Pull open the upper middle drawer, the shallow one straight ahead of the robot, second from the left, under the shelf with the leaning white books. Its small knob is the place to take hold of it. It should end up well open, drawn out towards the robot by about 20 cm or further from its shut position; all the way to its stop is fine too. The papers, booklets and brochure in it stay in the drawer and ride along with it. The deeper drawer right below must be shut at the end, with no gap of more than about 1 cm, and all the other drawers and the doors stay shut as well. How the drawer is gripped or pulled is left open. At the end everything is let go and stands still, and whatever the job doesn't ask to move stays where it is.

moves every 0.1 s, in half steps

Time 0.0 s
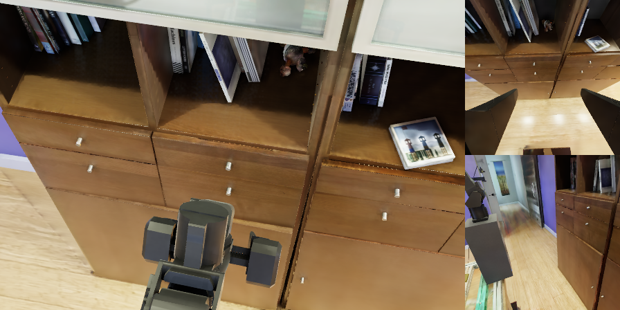C560 R501702336516567572598501478086

R500502507
R503506525
R506516552503500499500
R511522579505498499500
R512536601505498499500
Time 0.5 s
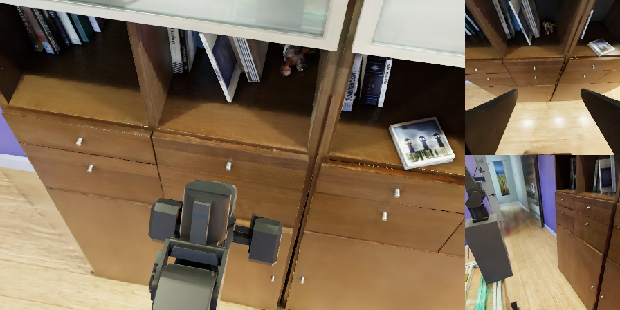C560 R503707348516566573598501478086

R510550616507498500500
R508566626507498500500
R505584631507498500500
R504600629507498500500
R501614622508498498500
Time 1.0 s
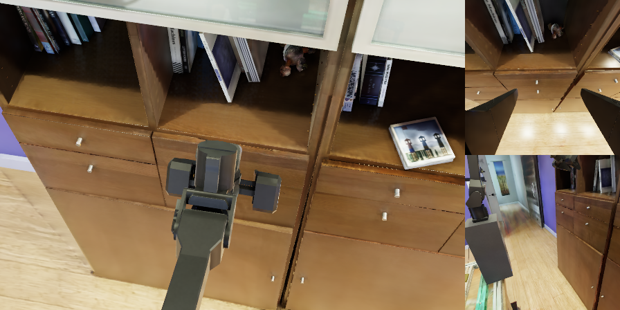C560 R504729379514562577598501481086

R496628612508498498500
R492634598508500498500
R491636581507498500500
R490630564507498500500
R490622548507498500500
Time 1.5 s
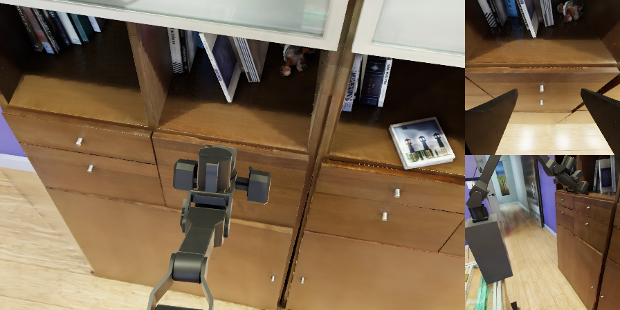C560 R502763399514558581598501482086

R487608534507498500500
R488588523
R492566514
R498536508504500500500
R501514503
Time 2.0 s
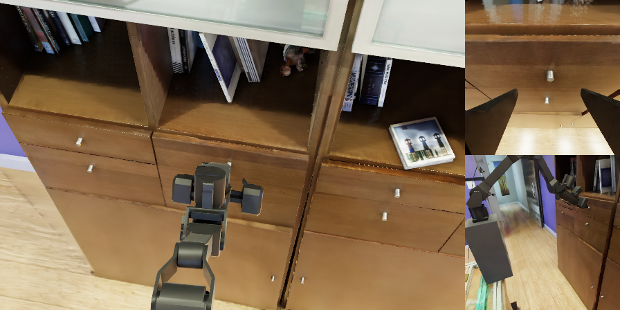C560 R499781403513555582599502483086

hold
hold
hold
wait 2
R502500508500500500460
R502504515500500500460
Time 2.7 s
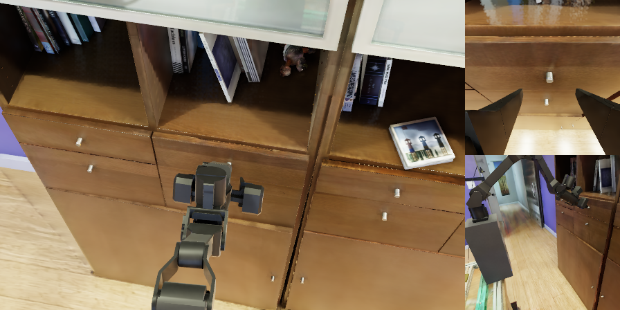C560 R500781404513554583599502483061

R503506518500500500468
R503506514500500500490
R502506513500500500509
R503504514
R503504511
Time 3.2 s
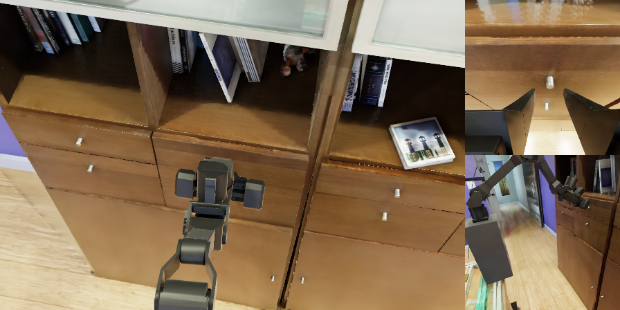C560 R501783407513554583599502483038

R504502509
R501504510
R501504510
R502504508
R502502508
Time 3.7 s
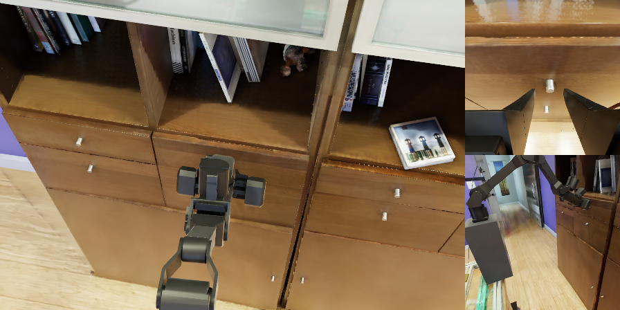C560 R501784409514554583598502483038

R502502508
R500504507
R500504507
R502504508
R502502508
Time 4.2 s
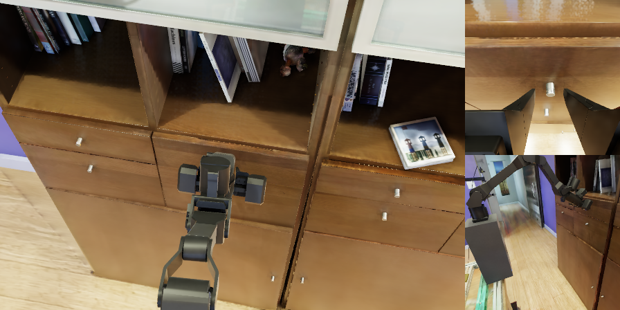C560 R502785411514554583598502483038

R499502509
R501502505500500500462
R501500503500500500462
R500500500500500500476
R500500500500500500492
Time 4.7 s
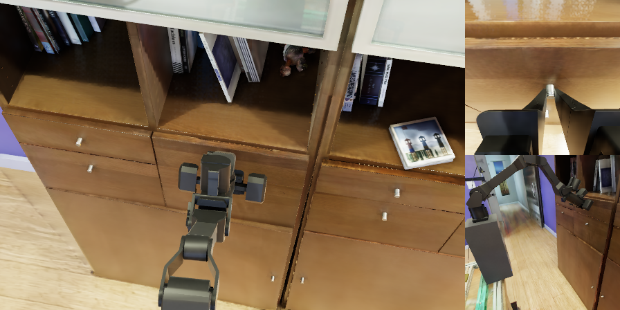C560 R502785412514555583598502483009

R500502500499500502492
R500500500500500500492
hold
hold
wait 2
R497500489
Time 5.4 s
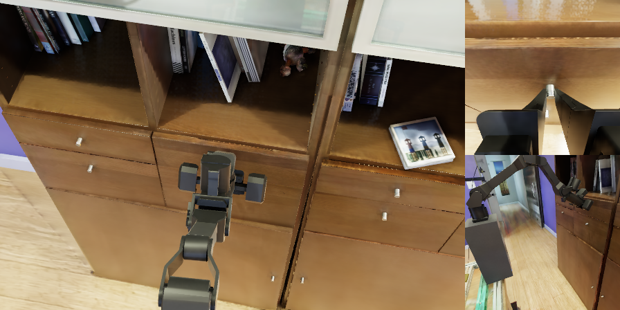C560 R502785412514555583598502483009

R496500476
R494502471
R495502469
R494502471
R495502469
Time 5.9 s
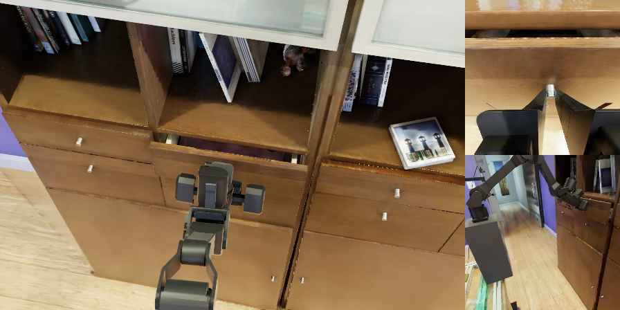C560 R501785405513555583598502483009

R494500471
R496500472
R494502471
R495502469
R494502471
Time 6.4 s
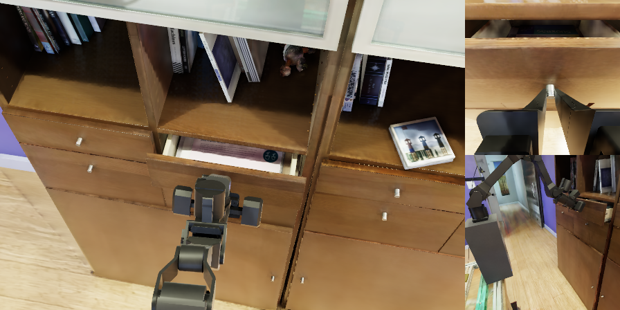C560 R499785398513555583598502483009

R494502471
R494500471
R497500470
R497500470
R495500474
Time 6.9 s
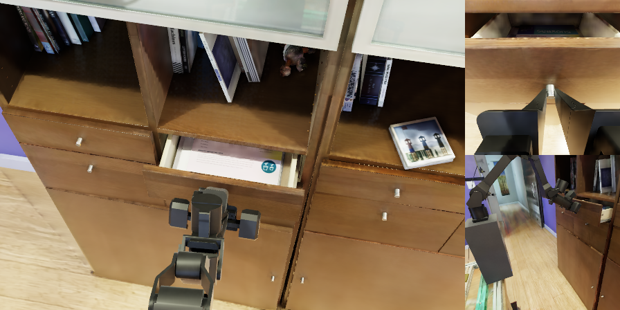C560 R498785390513555583599502483009

R496500472
R496500472
R495500469
R494500471
R494498471
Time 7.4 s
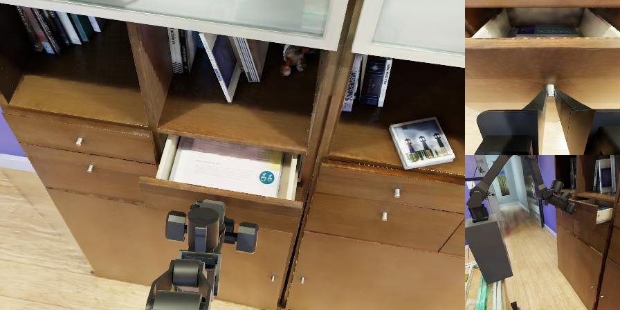C560 R497785383513555583599502483009

R497500470
R494500471
R495498474
R497498475
R499500471
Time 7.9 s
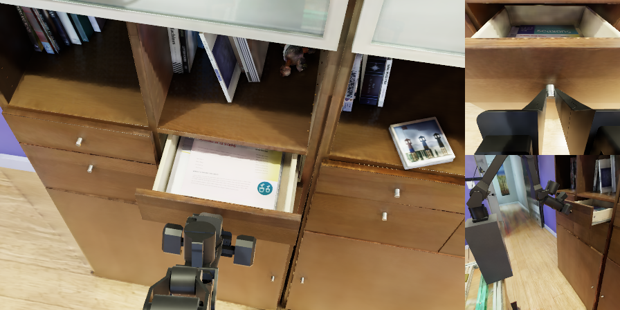C560 R495785376513555583599502483009

R497498470
R494498471
R496500472
R498500473
R496498472
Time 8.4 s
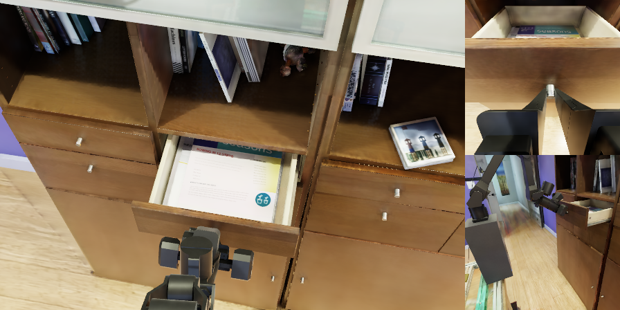C560 R494785369513555583599502483009

R498498473
R499500474
R497498477
R498498480
R499498483
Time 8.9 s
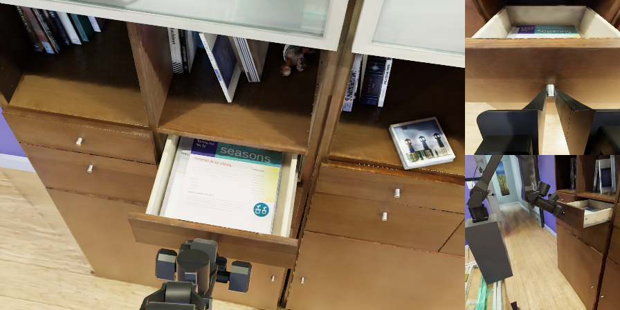C560 R493785363513555583599502483009

R499498483
R499498486
R501498487
R500498488
R502498489
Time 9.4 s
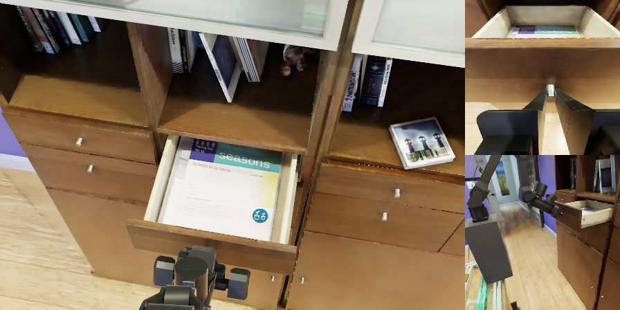C560 R492785359513555583599502484009

R501498491
R501498491
R502498492
R500498493
R500496493
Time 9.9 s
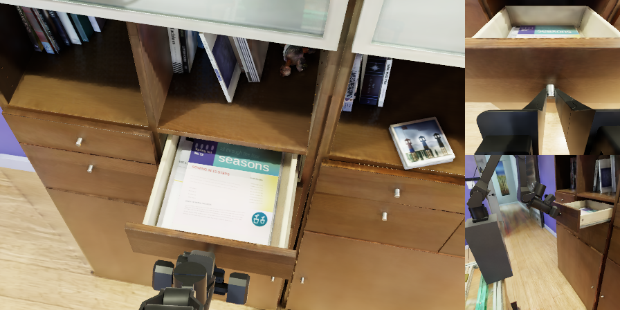C560 R492785357513555583599502484009

R501498491
R501498491
R500496493
R501498491
R502498492
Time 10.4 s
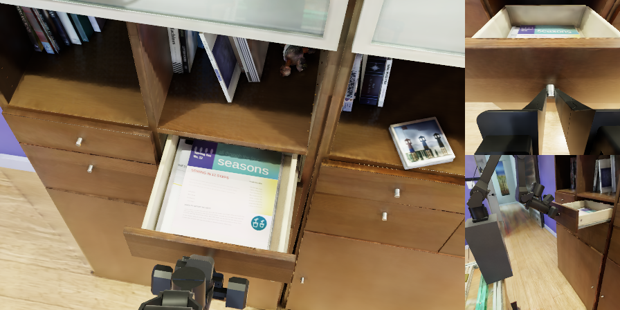C560 R492785355513555583599502484009

R500496496
R503496499
R503496499
R502496501
hold
R503498502
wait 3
R502498501500500500525
R500498500500500500525
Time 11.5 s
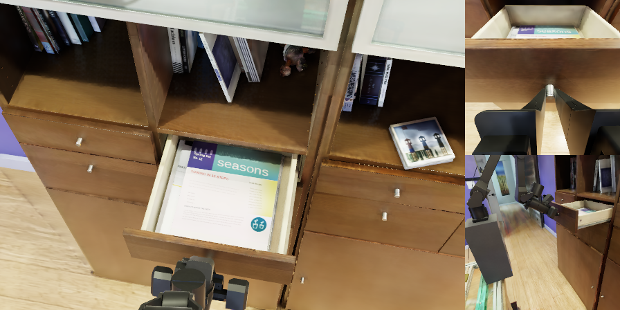C560 R492785354513554583599502483021

R502498501500500500522
R497504498
R497504498
hold
hold
hold
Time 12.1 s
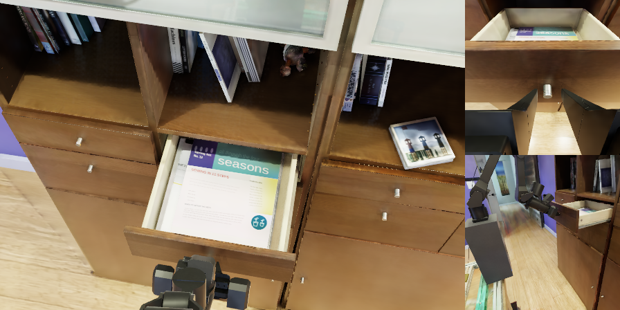C560 R493784355514554583598502483032

R499494490500500500540
R497484482500500500540
R495480478500500500540
R496478479500500500519
R496478479500500500506
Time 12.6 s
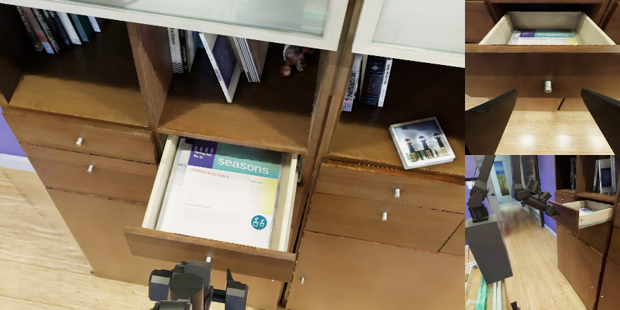C560 R491780350513554583599502484086

R499480478
R498480480
R498480480
R498486485
R500492493
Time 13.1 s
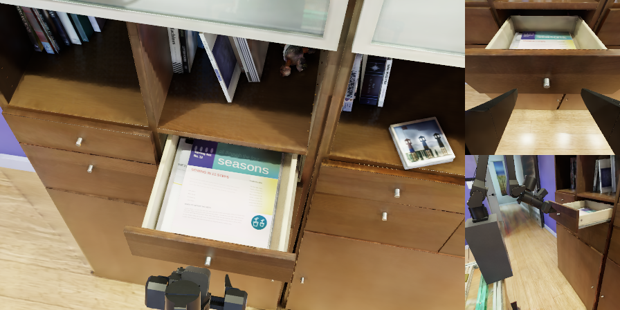C560 R491776346513554583599502483086

hold
hold
hold
hold
hold
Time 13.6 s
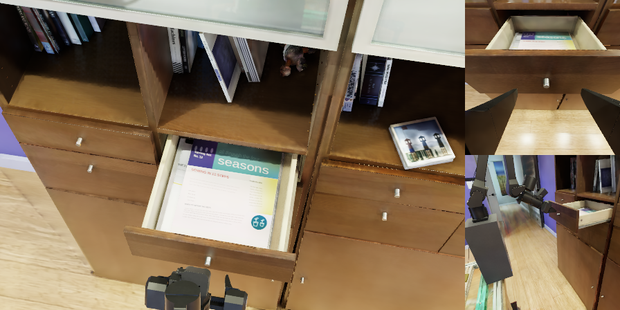C560 R491776346513554583599502483086

hold
hold
hold
hold
hold
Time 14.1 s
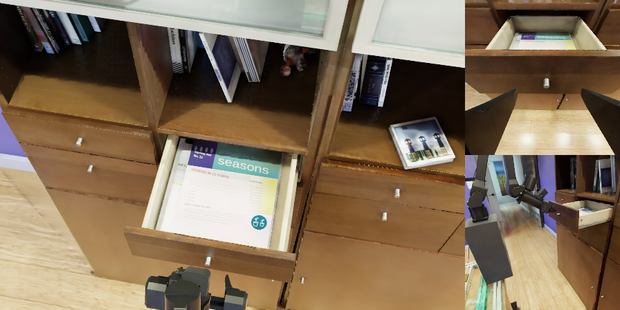C560 R491776346513554583599502483086

hold
hold
hold
hold
hold
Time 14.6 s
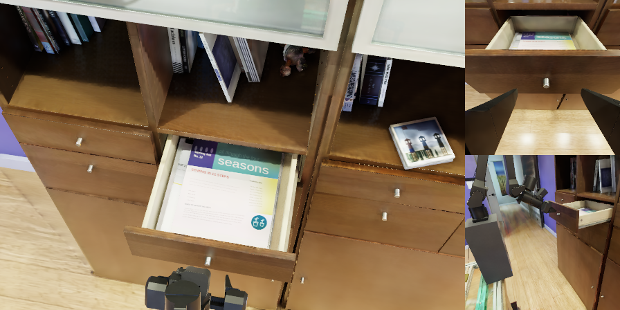C560 R491776346513554583599502483086

done
